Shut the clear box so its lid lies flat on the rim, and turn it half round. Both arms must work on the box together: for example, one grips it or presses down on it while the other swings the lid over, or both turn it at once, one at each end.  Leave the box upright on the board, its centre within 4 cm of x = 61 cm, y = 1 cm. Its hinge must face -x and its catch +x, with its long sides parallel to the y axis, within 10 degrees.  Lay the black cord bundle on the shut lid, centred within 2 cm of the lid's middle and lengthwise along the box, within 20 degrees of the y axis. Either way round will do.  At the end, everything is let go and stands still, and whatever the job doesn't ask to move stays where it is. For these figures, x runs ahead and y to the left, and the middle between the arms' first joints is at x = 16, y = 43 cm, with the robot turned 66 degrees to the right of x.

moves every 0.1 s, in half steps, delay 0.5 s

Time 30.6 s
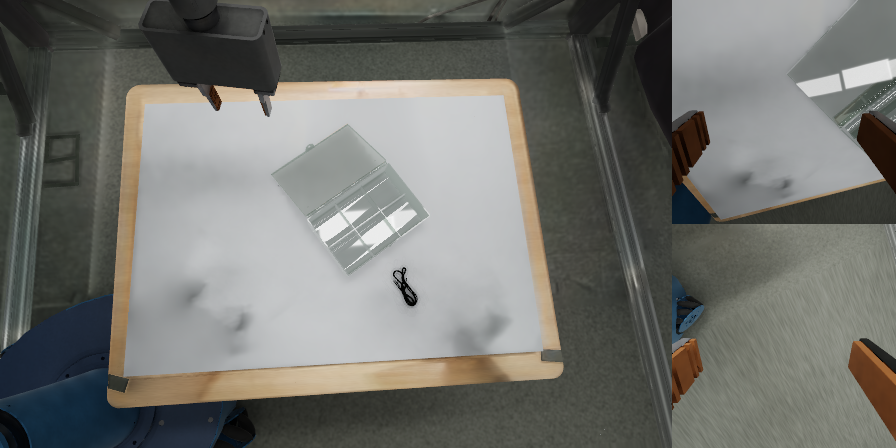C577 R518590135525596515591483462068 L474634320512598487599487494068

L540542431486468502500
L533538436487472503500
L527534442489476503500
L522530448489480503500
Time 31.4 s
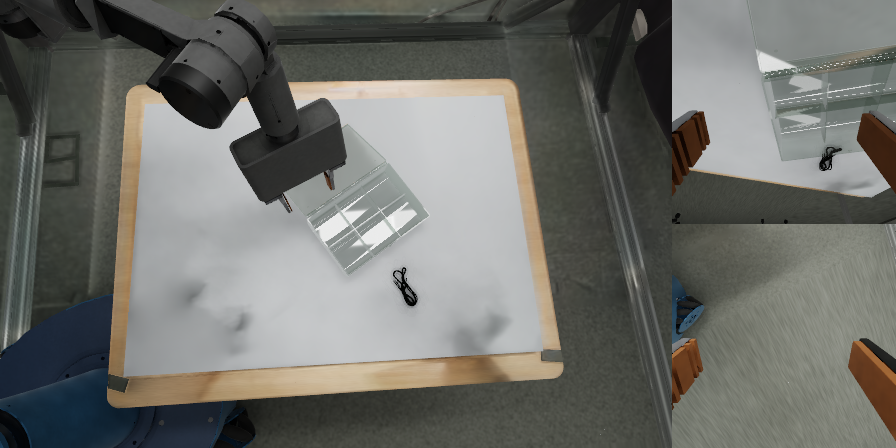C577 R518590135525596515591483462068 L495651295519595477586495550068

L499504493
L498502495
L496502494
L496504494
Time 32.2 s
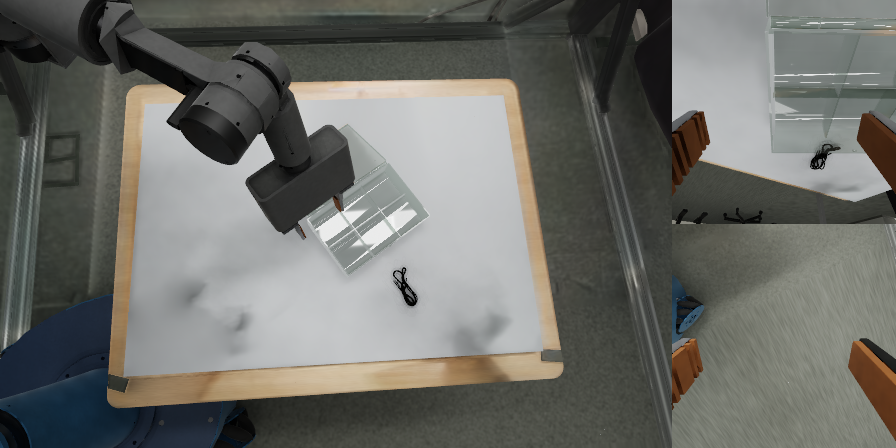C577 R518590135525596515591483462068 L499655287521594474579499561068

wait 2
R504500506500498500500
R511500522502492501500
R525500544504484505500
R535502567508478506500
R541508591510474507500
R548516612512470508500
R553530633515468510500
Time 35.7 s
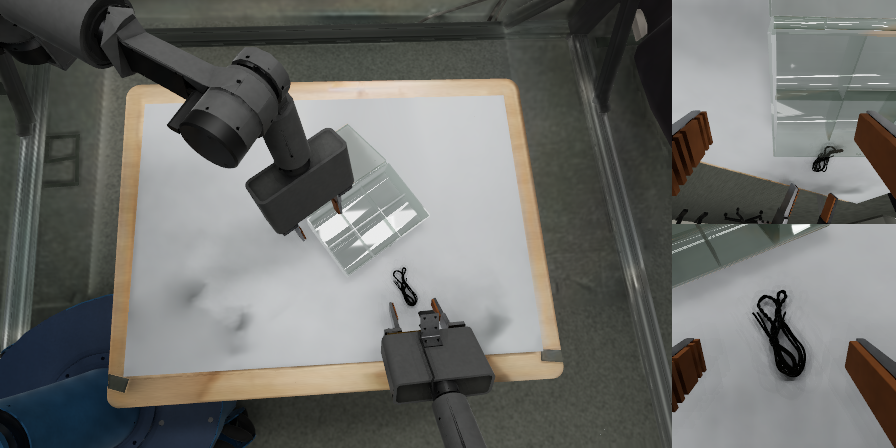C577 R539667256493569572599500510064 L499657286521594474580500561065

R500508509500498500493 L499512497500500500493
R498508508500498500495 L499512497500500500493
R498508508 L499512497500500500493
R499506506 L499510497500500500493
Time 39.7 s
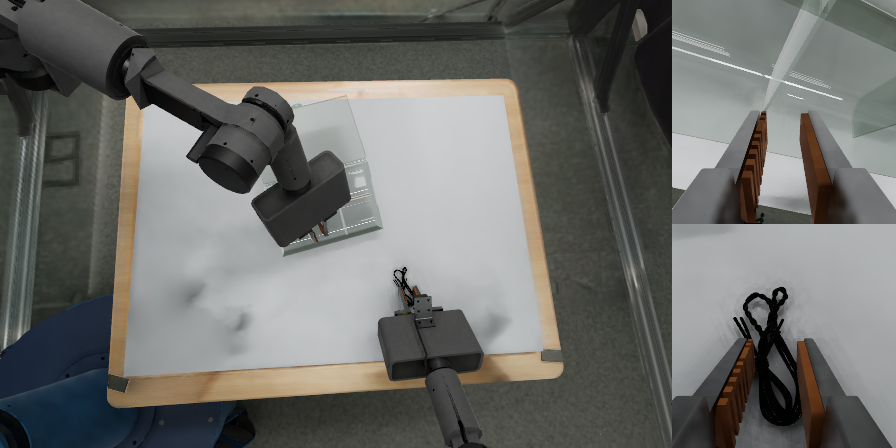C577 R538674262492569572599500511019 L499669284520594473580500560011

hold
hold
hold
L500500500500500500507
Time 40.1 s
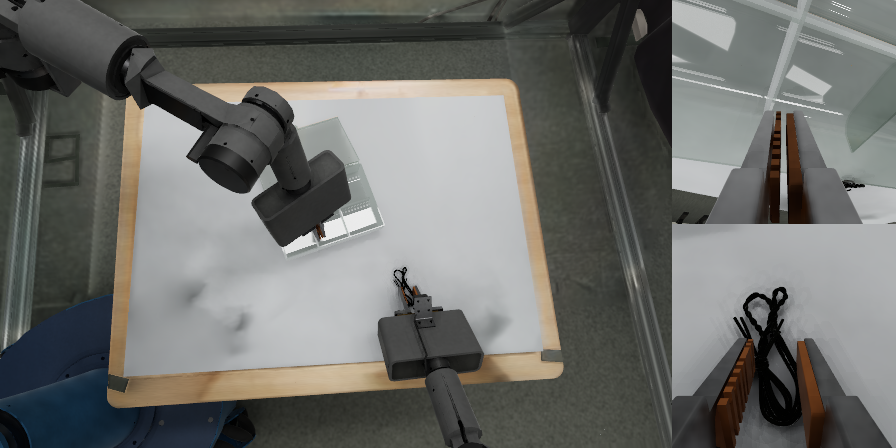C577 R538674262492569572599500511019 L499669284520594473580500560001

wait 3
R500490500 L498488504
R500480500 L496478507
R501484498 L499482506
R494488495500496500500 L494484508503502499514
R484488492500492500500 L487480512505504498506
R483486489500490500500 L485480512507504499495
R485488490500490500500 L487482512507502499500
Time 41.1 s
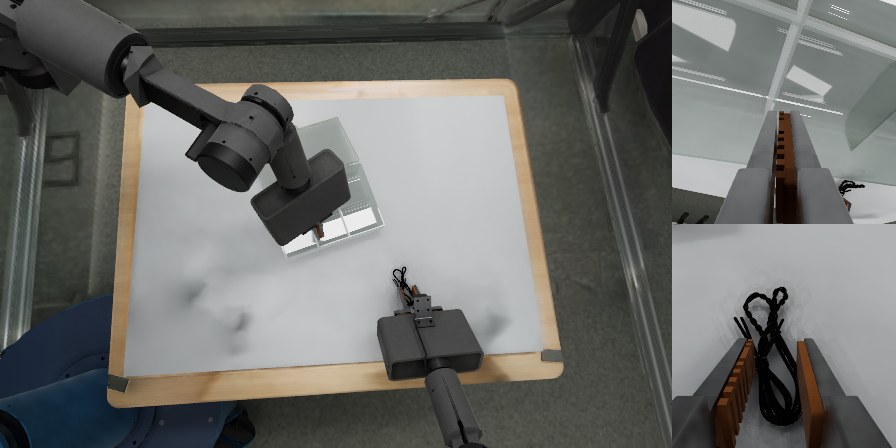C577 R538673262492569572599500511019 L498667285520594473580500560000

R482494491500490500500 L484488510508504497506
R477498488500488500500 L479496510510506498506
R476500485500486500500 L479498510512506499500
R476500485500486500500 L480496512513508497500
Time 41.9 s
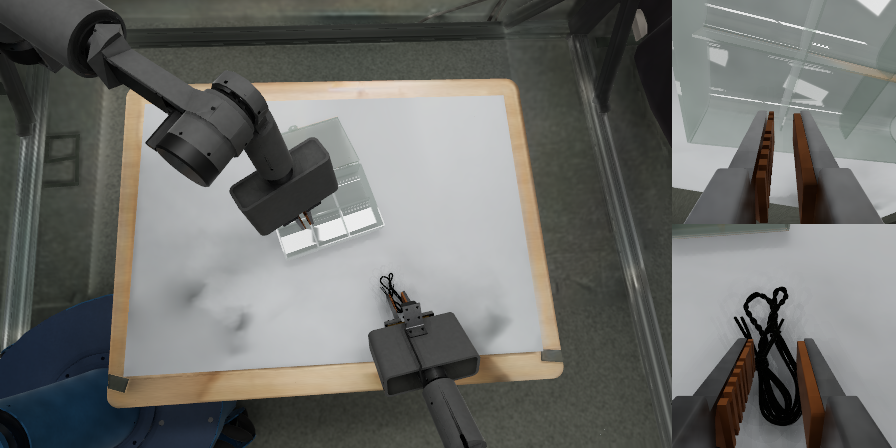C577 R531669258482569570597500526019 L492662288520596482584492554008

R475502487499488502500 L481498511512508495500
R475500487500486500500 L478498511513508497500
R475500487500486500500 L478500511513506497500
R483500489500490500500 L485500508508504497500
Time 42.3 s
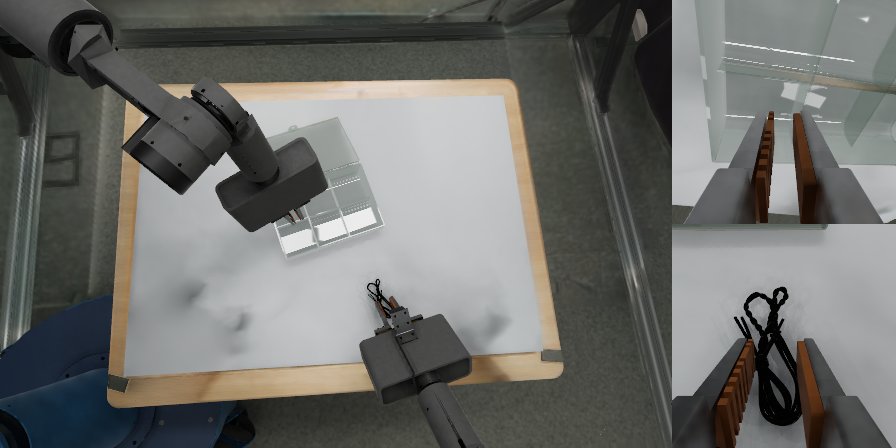C577 R526669256476570567594499534019 L488661290521597489586487549014

R484502492500492500500 L483500507508506497510
R479506489498490499500 L478500511512508495510
R477506488498488499500 L476500512514508494500
R480506487499488502500 L476502512513508496500
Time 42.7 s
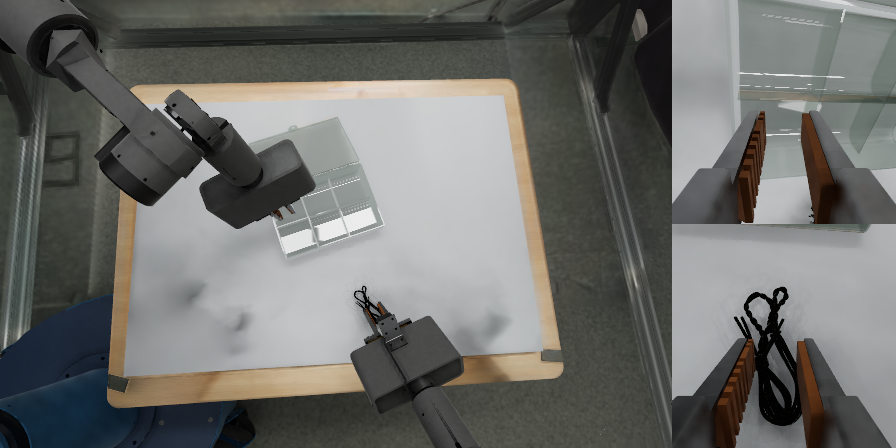C577 R521669253470570565590499543019 L484661292523597495588481544016

R486504493499492502500 L482502509509506496500
R492510498 L483502511511508492510
R496516498500498500500 L479504514516510490510
R496518498 L478504516516510490500
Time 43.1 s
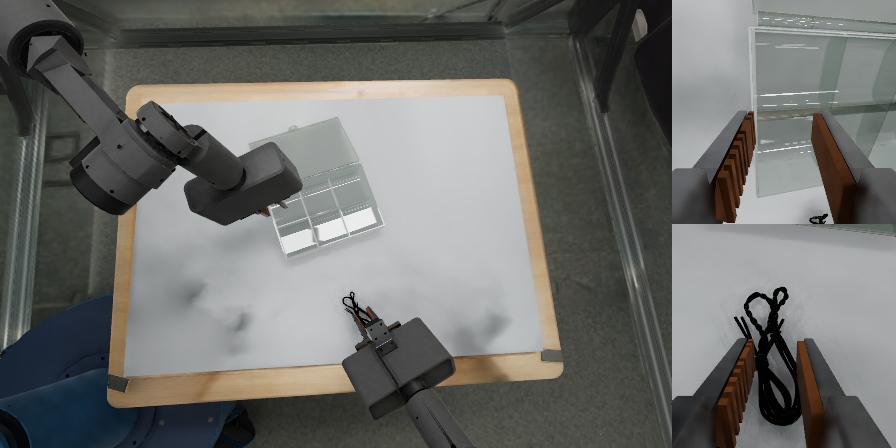C577 R517669251465570562587499550019 L480661294526597502590475537025

R496512500 L484504510510508494500
R498506499 L487506512513508488512
R500504500 L486510518518512482512
R500504500 L486508513514510487500
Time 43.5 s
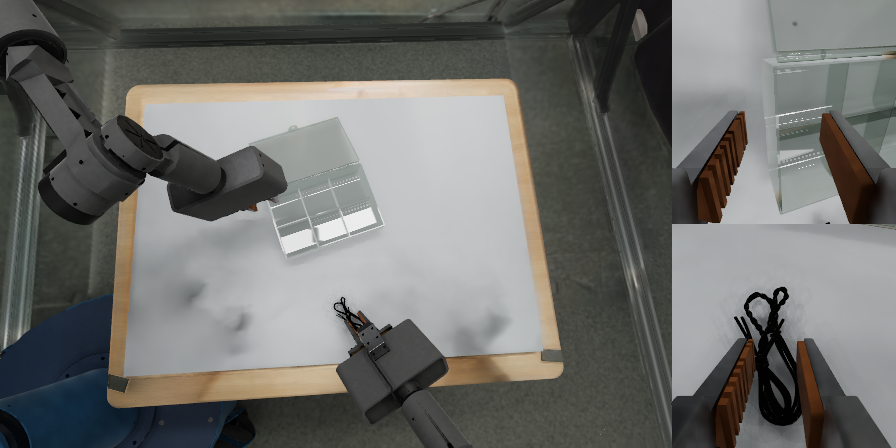C577 R514671250461570560584500554019 L475661297531595509590468528034

L497510514512508481508
L506516519516510472508
L506518519515510472510
L507516517514510473509
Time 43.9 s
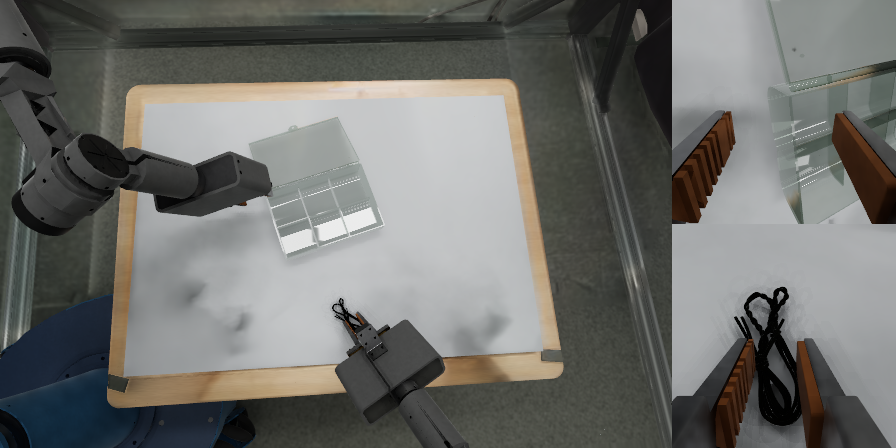C577 R514674249461570559584500555019 L472662300540590517589457518046

L503510511508506484500
L501506503503502495500
R500500500500498500525
R500500500500498500525
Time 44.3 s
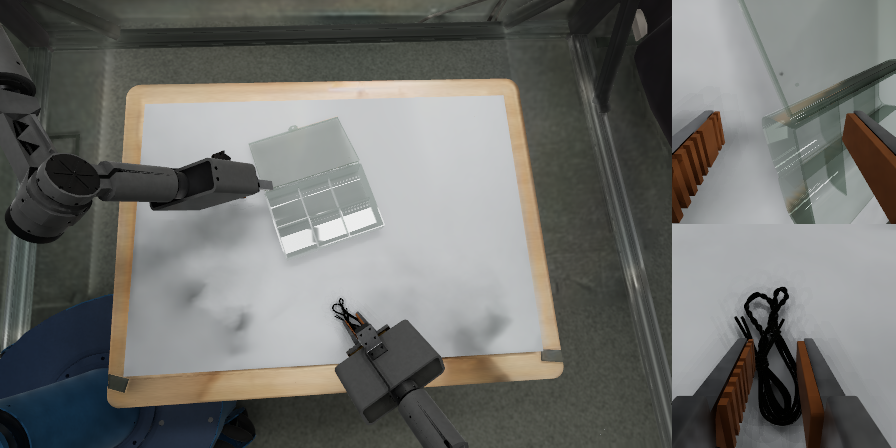C577 R514674249461570559584500555019 L472665304556579523581441506058

R499500502500500500505
hold
hold
hold
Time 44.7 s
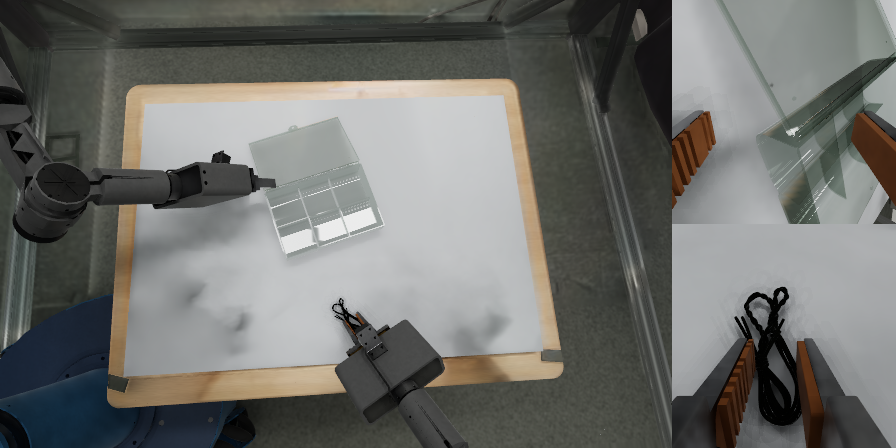C577 R514674249461570559583500555029 L473667305565572525574433499063

R500490500
R500482500
R500482500
R500486500
R499488502500500500495
R499488502500500500495
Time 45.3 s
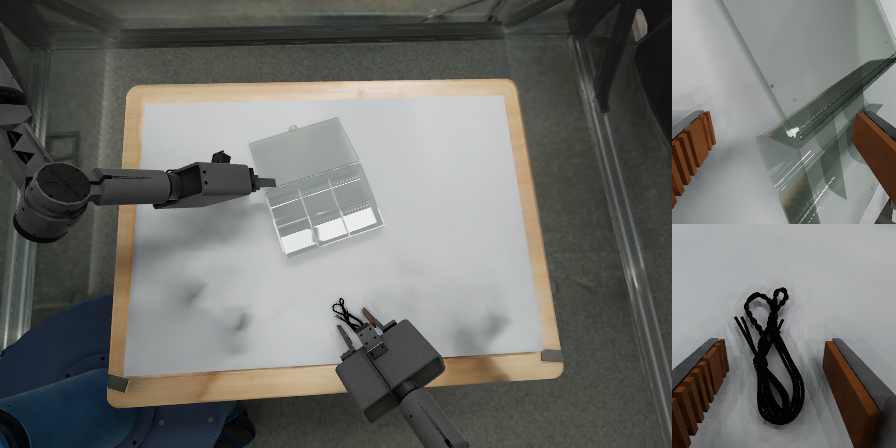C577 R514674249461570559583500555044 L473667305565572525574433499063

R497488501500500500493
R497488501500500500493
R500490500
R500492500
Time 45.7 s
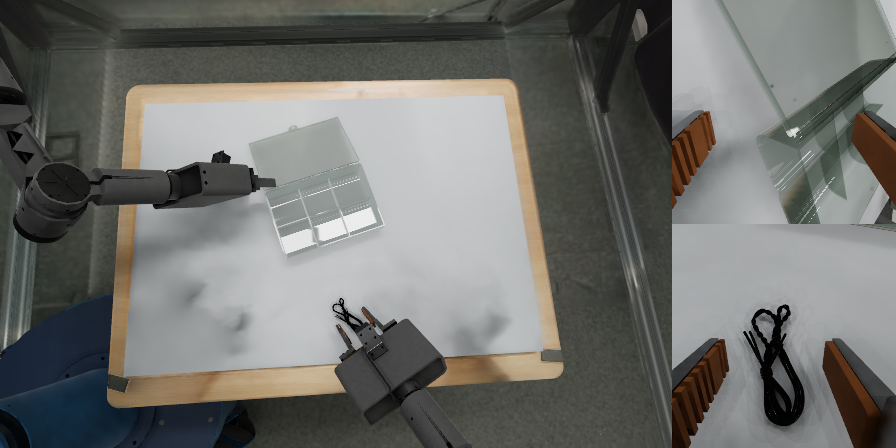C577 R513670250460570559583500555040 L473667305565572525574433499063

R499492502
R499494502
R497494501
R498494499
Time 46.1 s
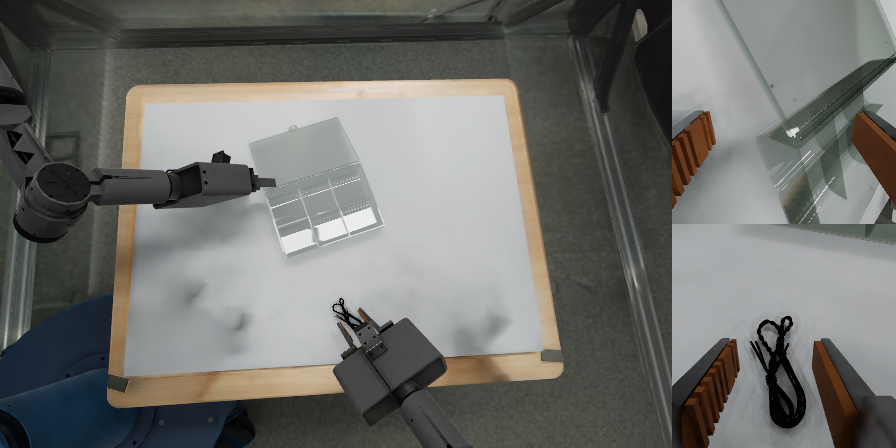C577 R513668250460570559583500556033 L473667305565572525574433499063

R500496500
R500496500
R500494500
R500496500
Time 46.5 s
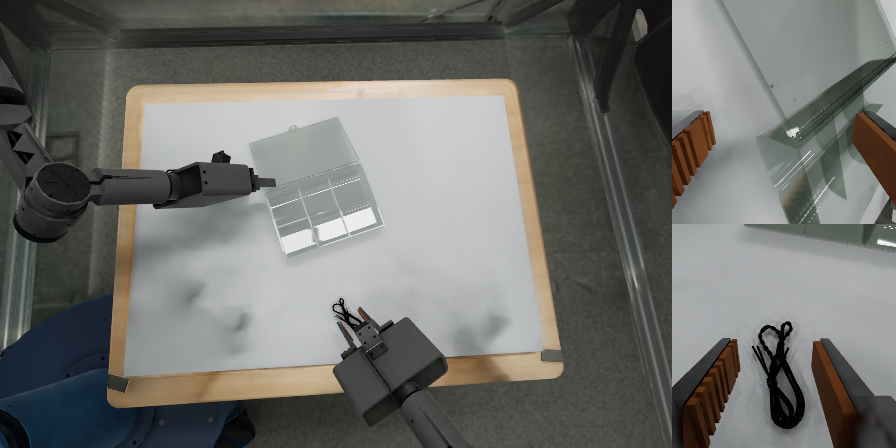C577 R512666250460570559583501556033 L473667305565572525574433499063

R499496502
R499496502
R502496501
R500496500
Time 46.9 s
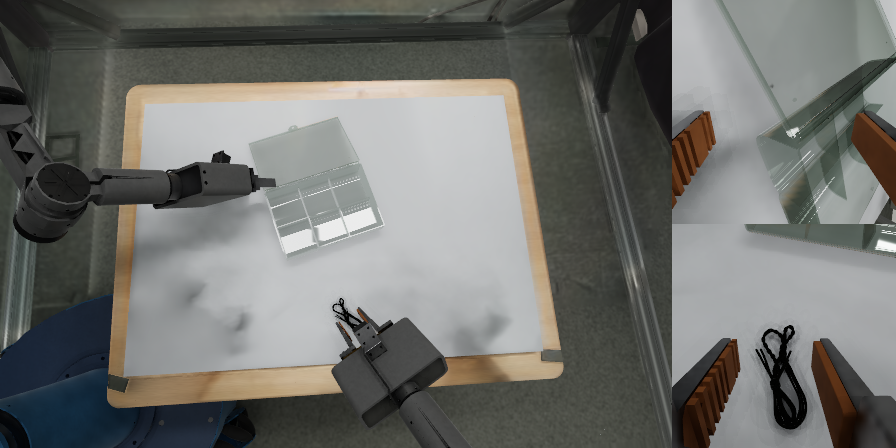C577 R512665250460570559583500556033 L473667305565572525574433499063

R500496500
R499496502
R499496502
hold
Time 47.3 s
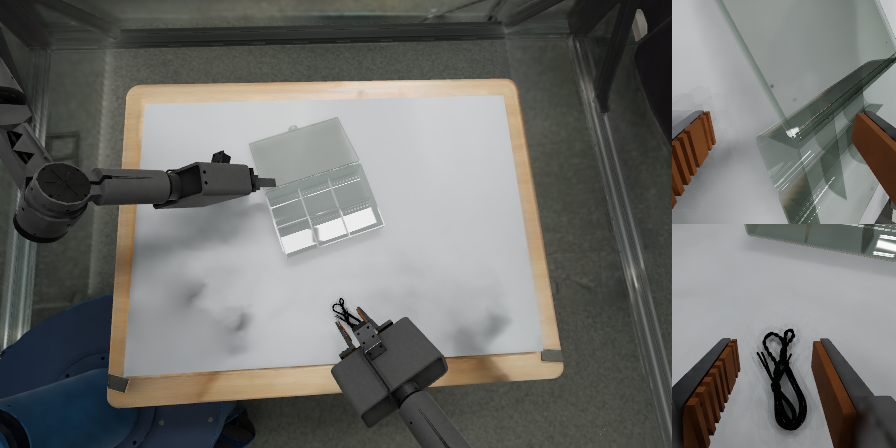C577 R512664250460570559583500556033 L473667305565572525574433499063

hold
hold
hold
hold
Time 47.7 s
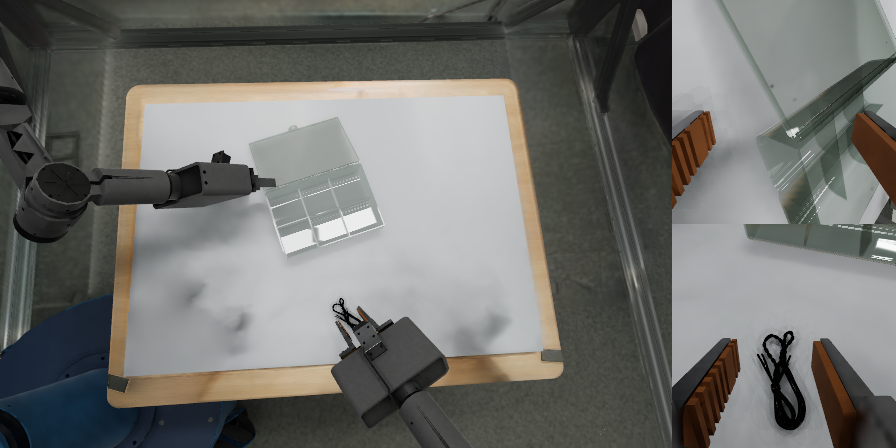C577 R512663250460570559583500556033 L473667305565572525574433499063

R496500503
R488502510496502500500
R477504518491504500500
R466502527490504497500
R459502535488506496500
R455502540487506495500
R451498543488508494500
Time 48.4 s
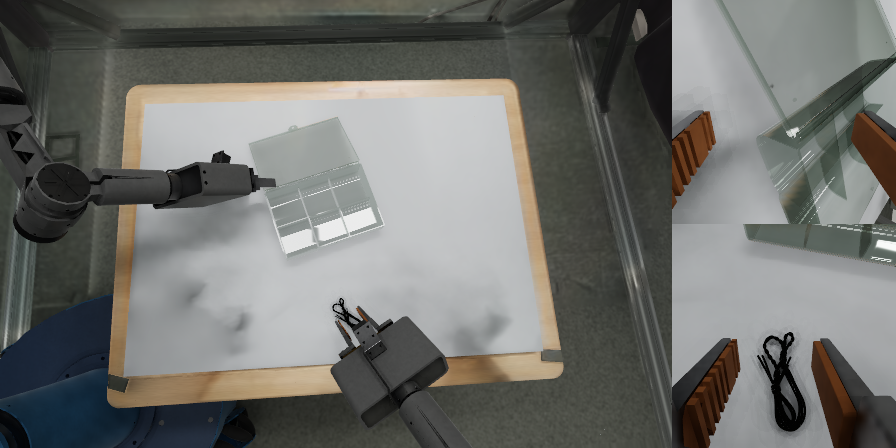C577 R511664251461571558584502554033 L473667305565572525574433499063

R449496543490510493500
R450492544492510494500
R452490545495510493500
R455488544497510492500
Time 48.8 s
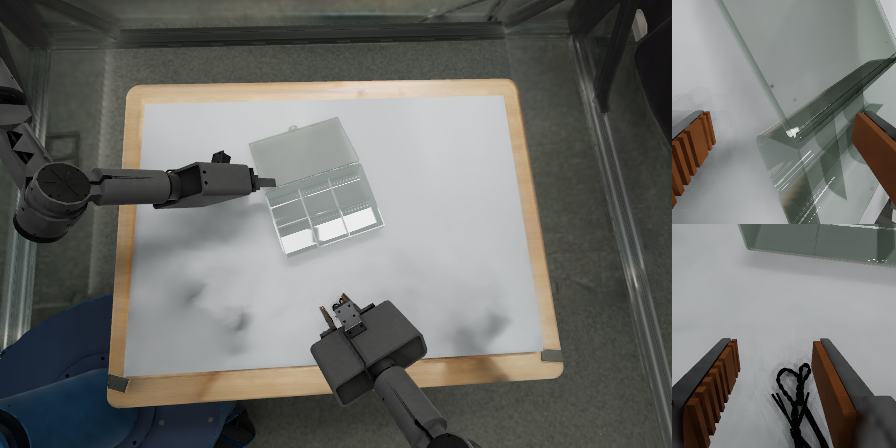C577 R504664257465576554586505550033 L473667305565572525574433499063

R460486538499508493500
R466488532498506495500
R472490524500506496500
R482492513
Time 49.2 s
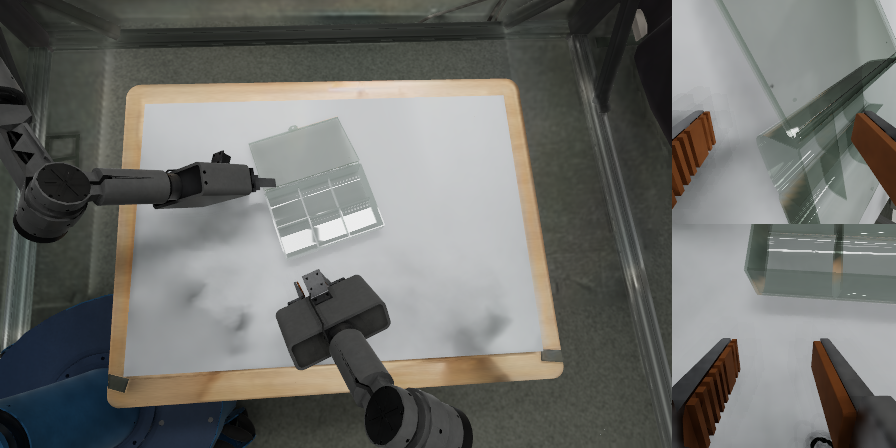C577 R492663267474582550591504540033 L473667305565572525574433499063

R495498504
hold
hold
hold
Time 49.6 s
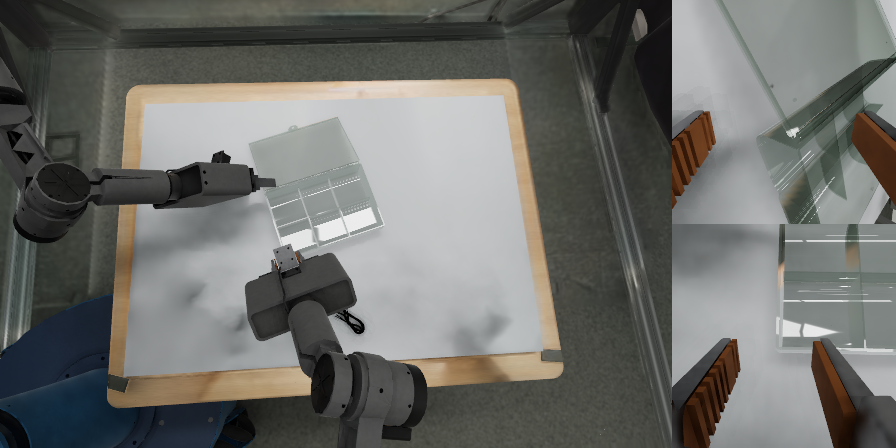C577 R485661274480584551594501534033 L473667305565572525574433499063

hold
R498504508 L506502501
R499508515 L511504501
R497510514 L511504501
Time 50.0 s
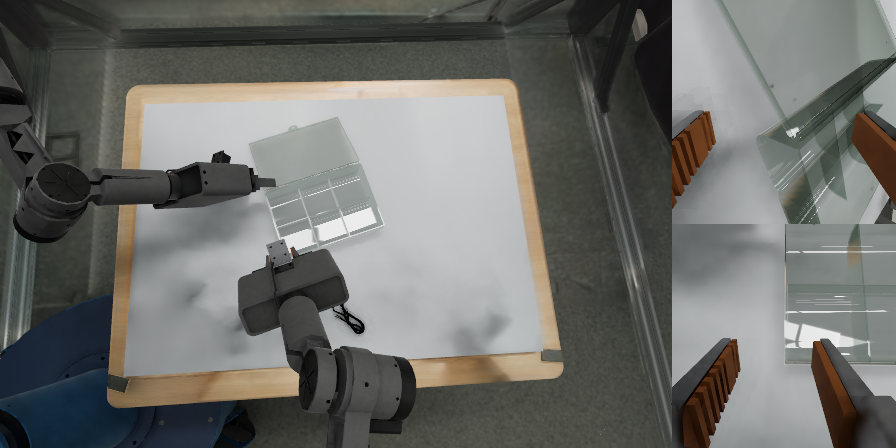C577 R484660275481584551594500535033 L473667305565572525574433499063

R496508512 L508504502
R497508510 L508502502
R498508508 L511502501
R498510508 L511502501
R498510508 L508502502
R496508507 L506502501
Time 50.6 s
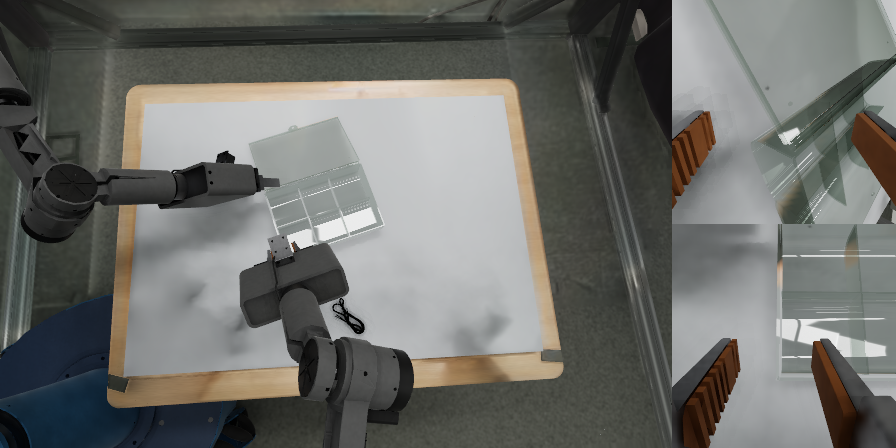C577 R484662278481584551594500534033 L475668306565572525574433499063

R497506505 L506502501
R497506505 L506500501
R499506506 L506500501
R500504504 L505502503
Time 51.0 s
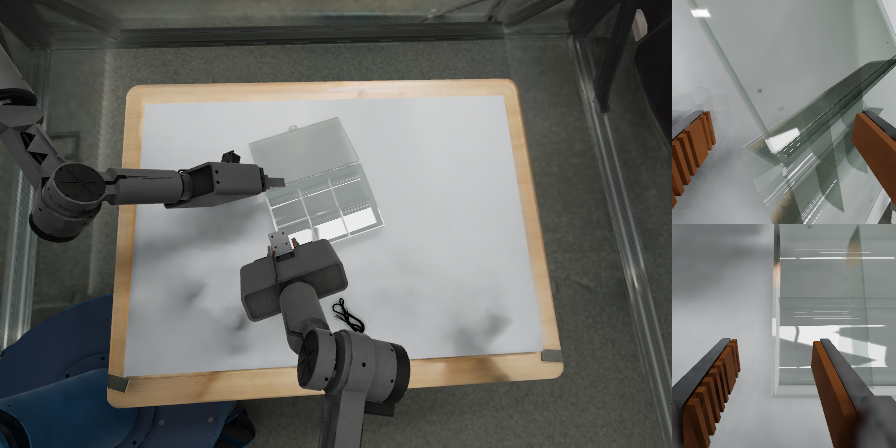C577 R484664279481584551594500534033 L477668306565572525574433499063

R498504504 L504500502
R498506504 L504500500
R499504502 L506500501
R500504500 L504500502
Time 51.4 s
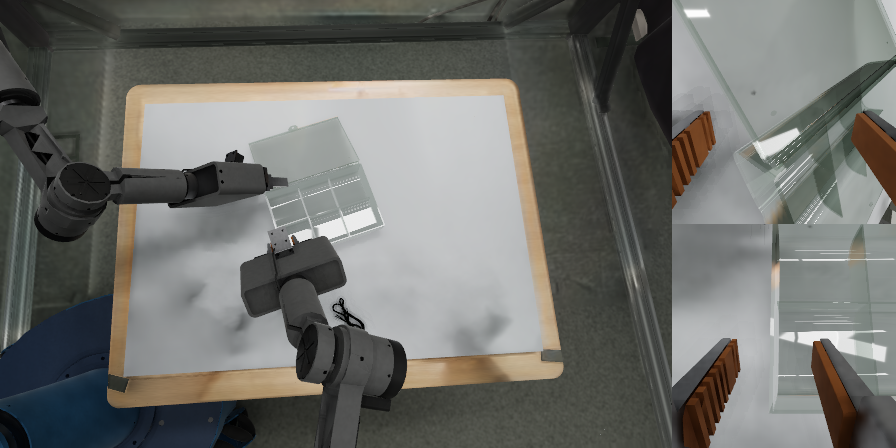C577 R484665281481584551594500534033 L478669306565572525574433499063

R497504501 L504500502
R497504501 L505500503
R499504502 L504500502
R499506502 L504500500
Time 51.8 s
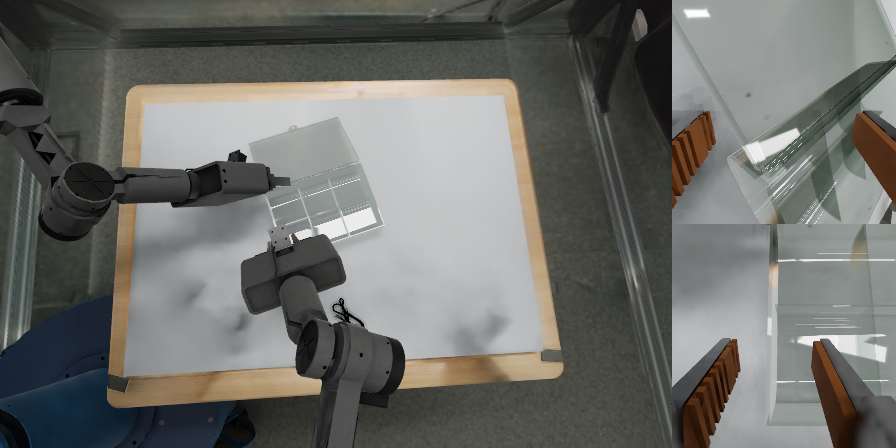C577 R484666281481584551594500534033 L479669307565572525574433499063

R499506502 L504500500
R500504500 L504500502
R500504500 L504500502
L504500502
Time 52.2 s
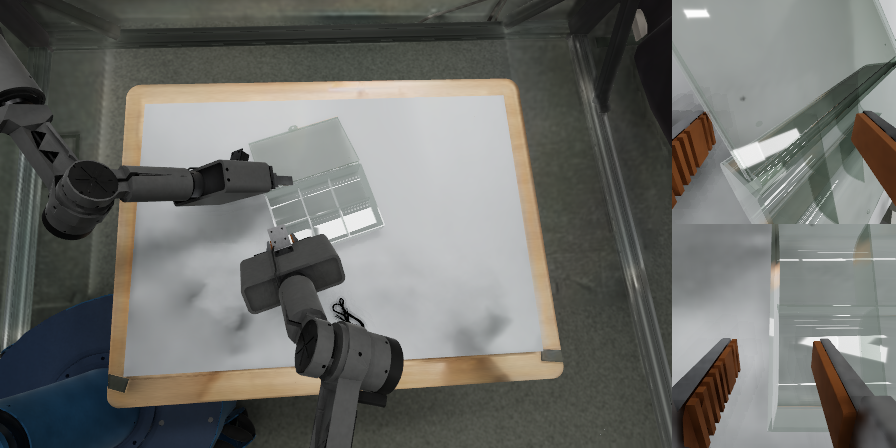C577 R483667282481584551594500534033 L480669307565572525574433499063

L504500502
R500500500500500500495 L503500499
R499500502500500500495
R500502500500500500493
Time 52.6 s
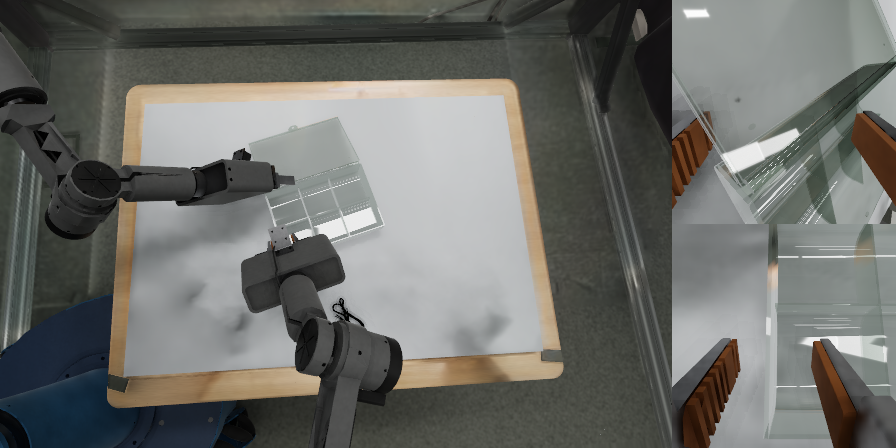C577 R483668282481584551594500534033 L481669307565572525574433499063

R498500499500498500493
R500500500500500500493
R500500500500500500493
R500500500500500500493
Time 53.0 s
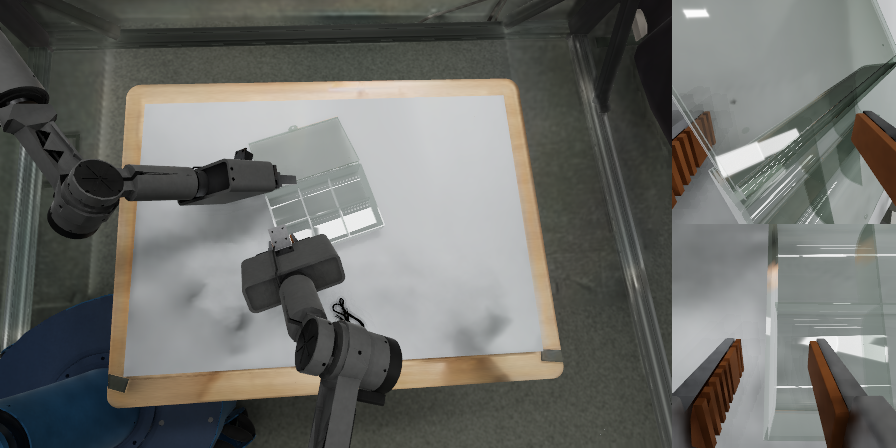C577 R483668282481584551594500534029 L481669307565572525574433499063

R500500500500500500493
R500500500500500500494
R500500500500500500495
R500500500500500500495
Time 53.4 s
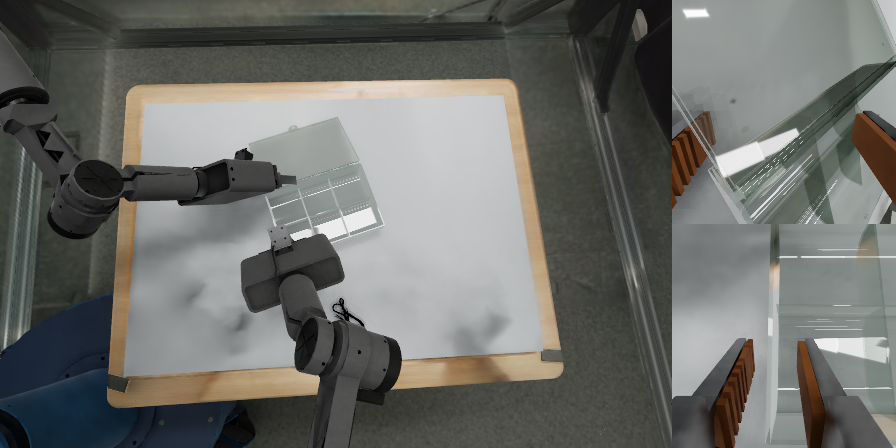C577 R483668282481584551594500535018 L481669307565572525574433499063

R500500500500500500495
hold
hold
hold
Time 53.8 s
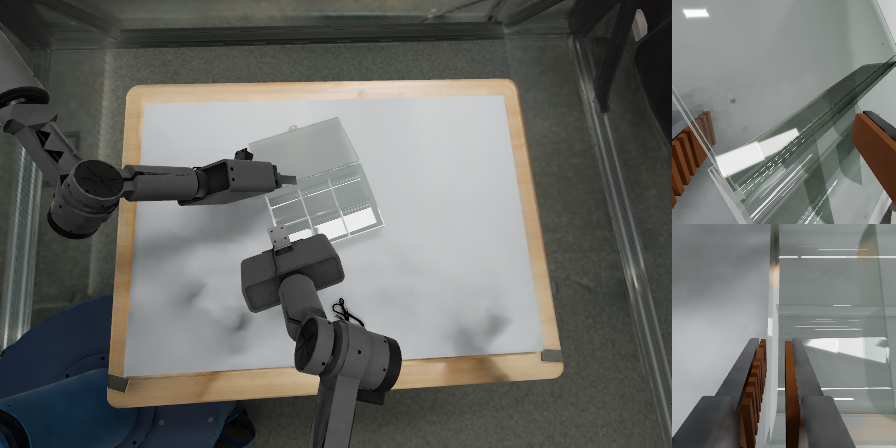C577 R483668282481584551594500535005 L481669307565572525574433499063

R500500500500500500507
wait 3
L499490506506506501500
L498480513512512504500
L496480516512512504495
L494480520513514505495
L494480521513514505493
L495486518510510503494
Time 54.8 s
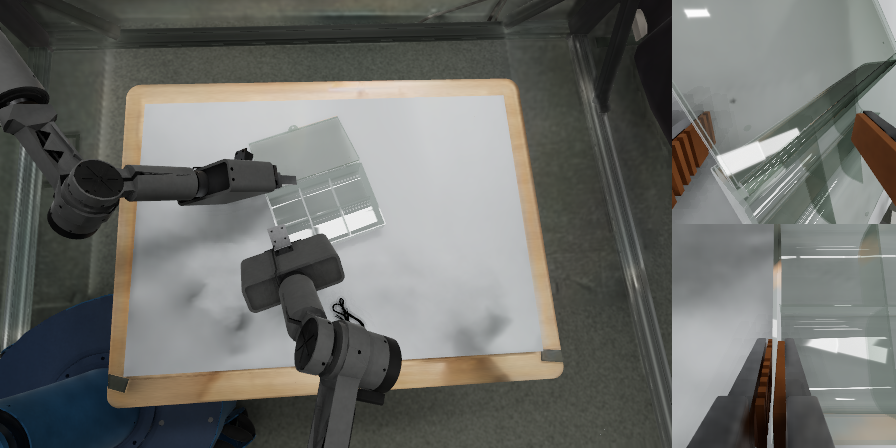C577 R483668282481584551594500535002 L482668308565572525574433496063

L493490519512512504493
L489490521513514505493
L487492525511512505495
L489492521511512505500
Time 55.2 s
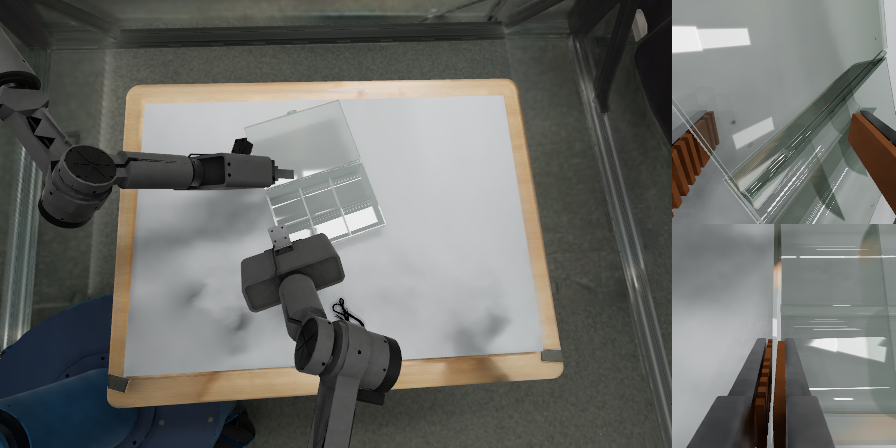C577 R483668282481584552594500534002 L480664311565572525576438482056

L491486518517518506493
L492480516521524508495
L498476504521524508494
L505476491521522508495
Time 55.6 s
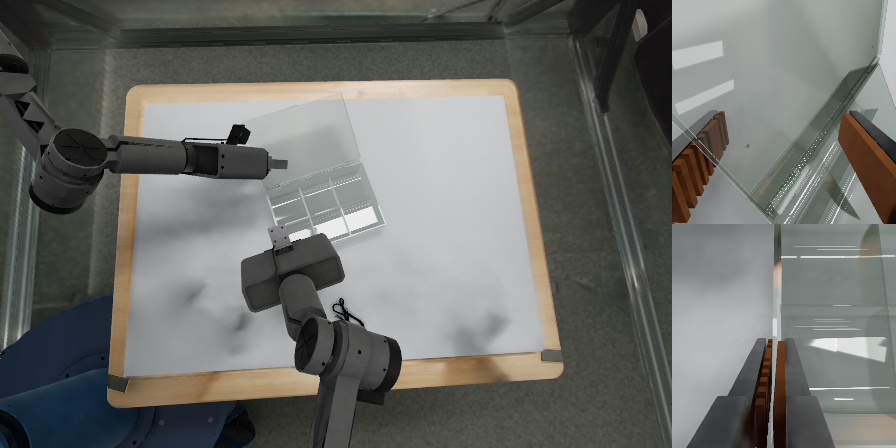C577 R483668282481584551594500535002 L479662315565572525576442470050

L505484491512514506500
R500500500500500500522 L503484490512516506495
R500500500500500500522 L505478487518522509495
L505484489512516506500
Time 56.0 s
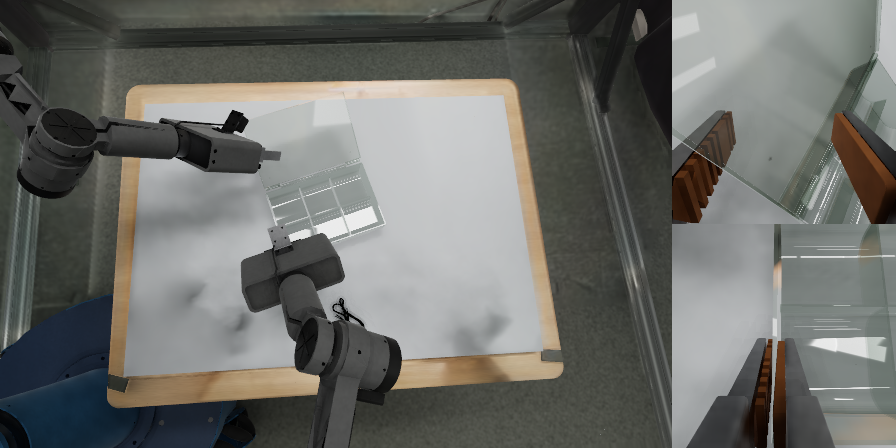C577 R483668282481584551594500535002 L477658319565572525573452451043

R500496500 L505486487515516505500
R501494498 L506484480521524508500
R501496498 L505490485511516505500
R503488495 L505494491507508504495
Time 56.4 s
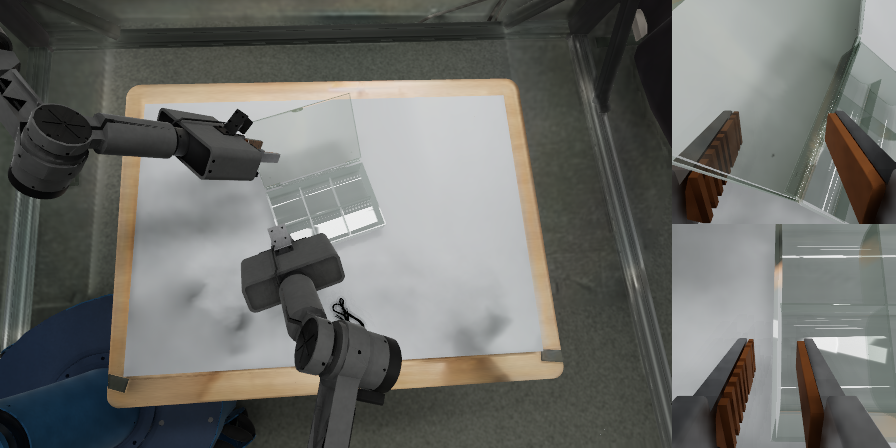C577 R483668282481584551594500535021 L478654317564573524567464435038

R507478490 L505494489511512505495
R511476488500504500500 L505494487511514505500
R508478488 L504494488512514504500
R511484483501504498500 L503496490507510504500
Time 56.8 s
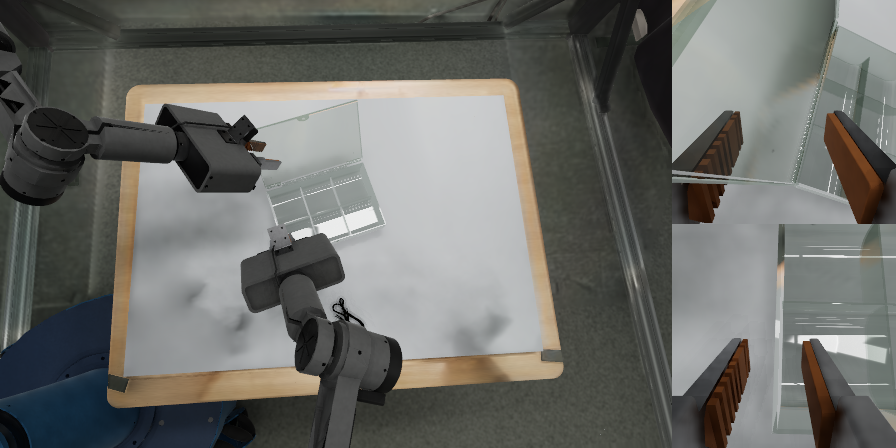C577 R483668282481584551594500535024 L479651313563574524557476422037

R515490479502506501500 L503496490505508503500
R518492478502506501500 L504496493507508504500
R517492480500506500500 L504496493505508503500
R517490480501506498500 L504496493505508503500
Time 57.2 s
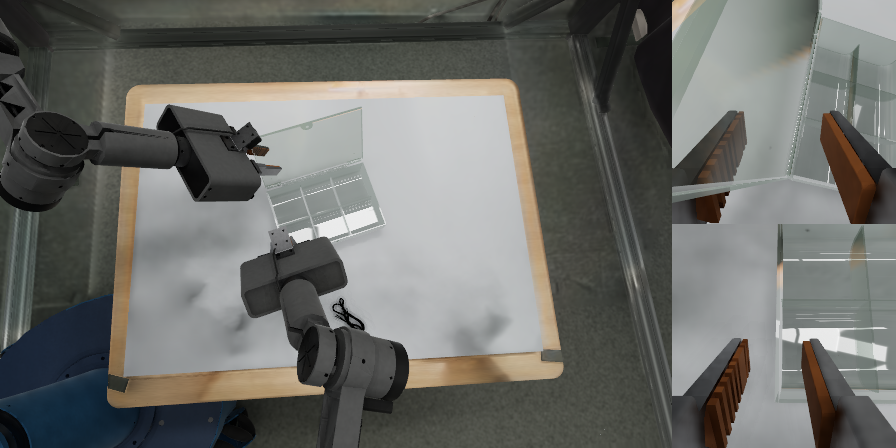C577 R484663280481584552594500533024 L480650310563574523550484415034

R516490477503506499500 L502496492507506504500
R516492477502506501500 L502496492506506501500
R512496486 L503498495504506502500
R512496486500504500500 L502498496504506502495
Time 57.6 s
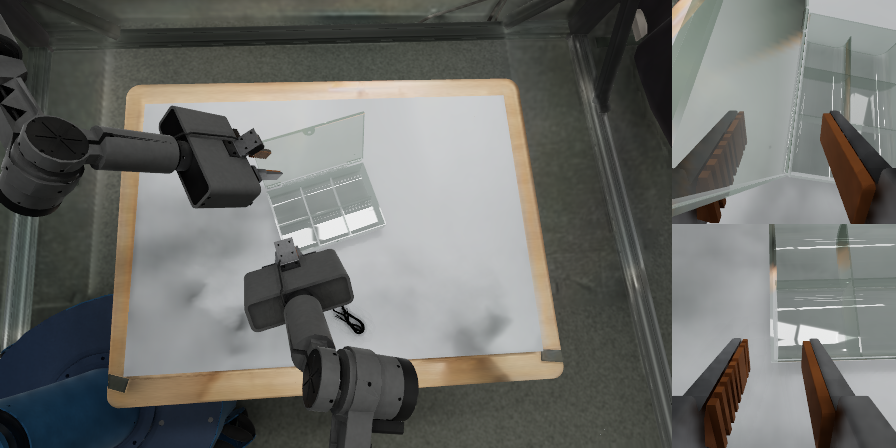C577 R487661275483583553596501529024 L480649309562575523544491411034

R514494480500506500500 L501498494506506501495
R518492478501506498500 L502500492505506503500
R516492477503506499500 L505500491505506503500
R516494477502508501500 L504498493506506501500
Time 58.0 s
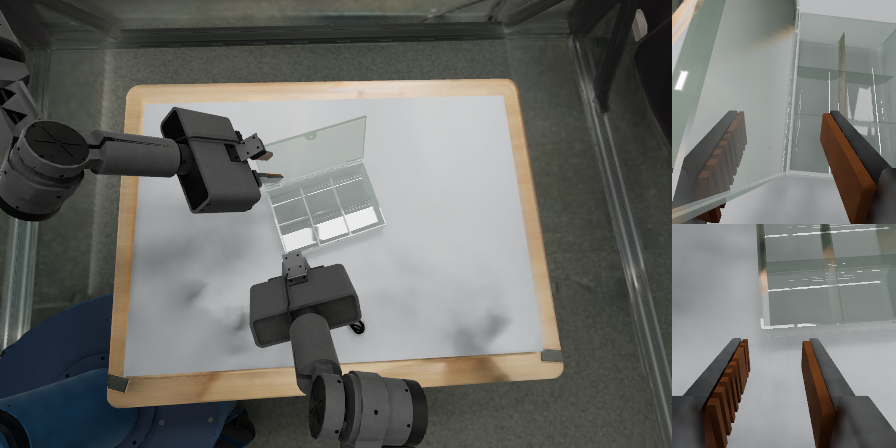C577 R490659271485583554597500526024 L481648307562575523540495409034

R518494478500508500500 L502498492505508503500
R517492480500506500500 L502500492505508503500
R516494477502506501500 L504500493506506501500
R509496487 L502498496
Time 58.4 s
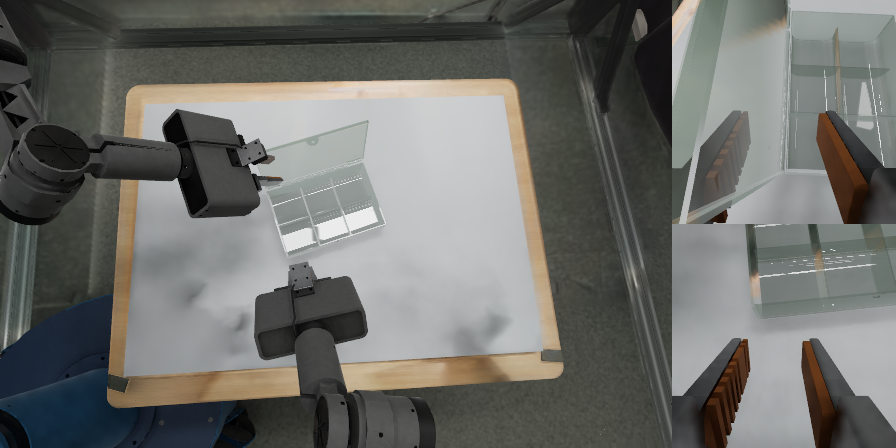C577 R493658266488582556598500521024 L481648306562575523536500407030

R511496488500504500500 L501500494504504502500
R513494480500506500500 L503502490505508503500
R516494477503506499500 L504502488506508501500
R515494479503506499500 L505500489506508501500
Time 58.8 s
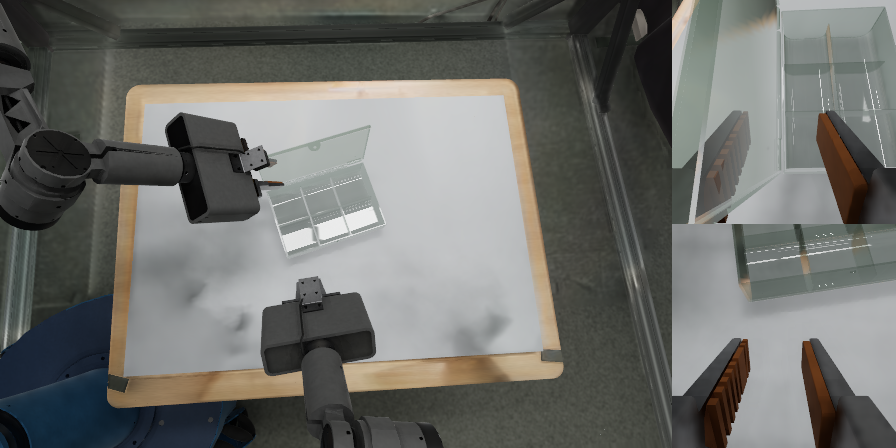C577 R496656261490582557599500516024 L482648304562575524530505405030

R516494477500508500500 L504502488508510502500
R516492477500508500500 L504502488508508502500
R513494484 L505500491504506502500
R509498491 L505502485510512503500
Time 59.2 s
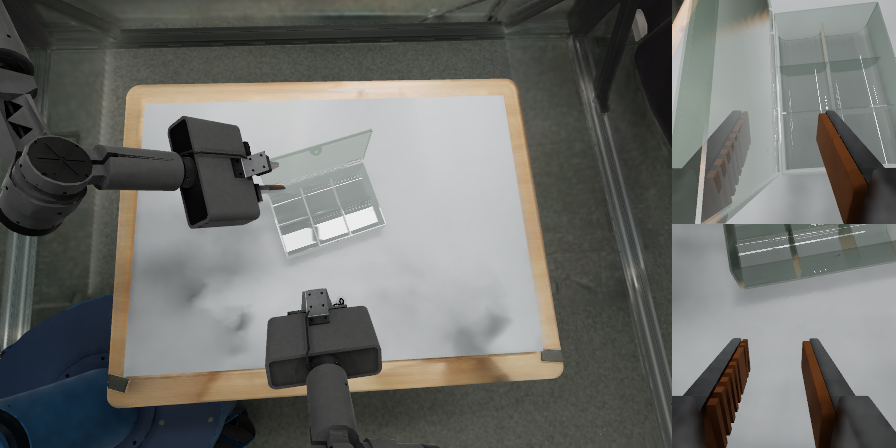C577 R499655258493581558599500513024 L483648302562575523526509404030

R506498492502502501500 L507504477516518504500
R506498492 L508504475513518505500
R505498496 L509508478515518505505
L507510477518518505505
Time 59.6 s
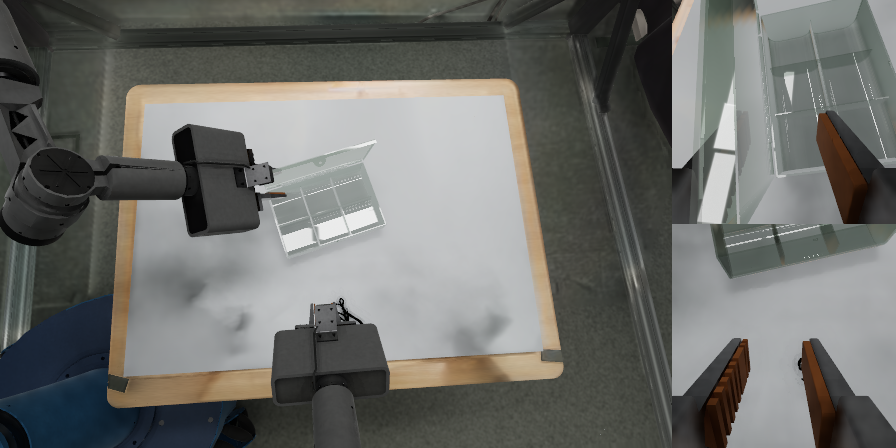C577 R501654254495581558600500508024 L483648300563574524520514403030

L507510477514516503500
L507512477513516505500
L507514477515518505500
L506514479516518504500
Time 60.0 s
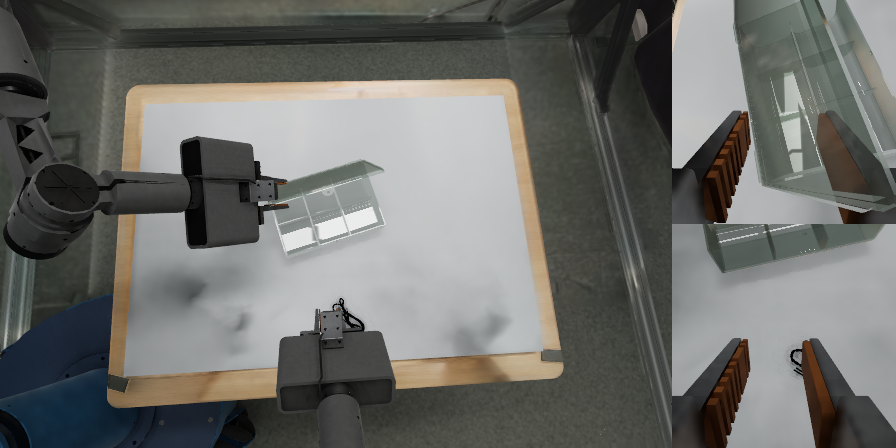C577 R503654252496581559600500507024 L485649296563574523504527404033

L506516480516518504507
L506518480515520505507
L505516482515516505500
L498516486512514504500
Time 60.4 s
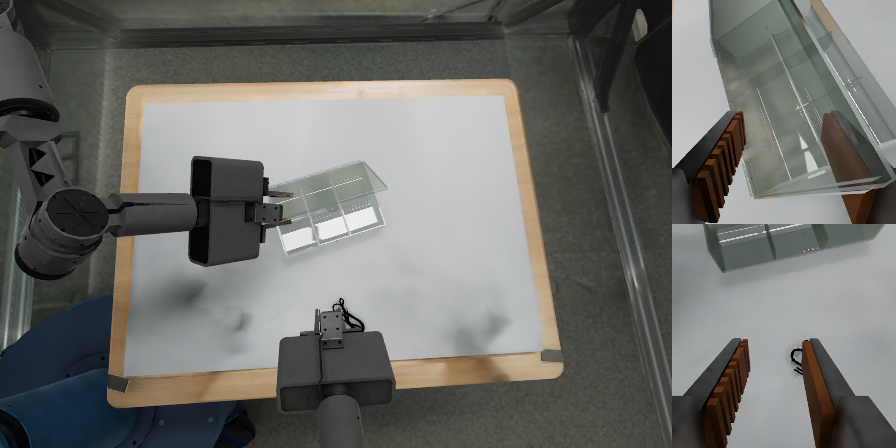C577 R503654252496581559600500507024 L487652291564573524492537407034

L496518487510512503500
L496516491510510503500
L495510493507508504500
L492508494
